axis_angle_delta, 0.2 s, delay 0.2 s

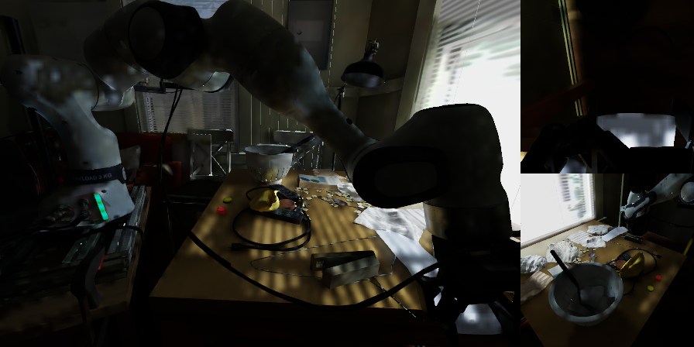R 582 -594 5, 15 -27 -95, -81 52 -27, 71. Camera 182 -676 324, 38 88 -28, 92 -40 2

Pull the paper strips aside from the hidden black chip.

position: 0.8 0.9 5.7; rotation: 0.80 -0.45 0.40 17.6; gripper: 3.1
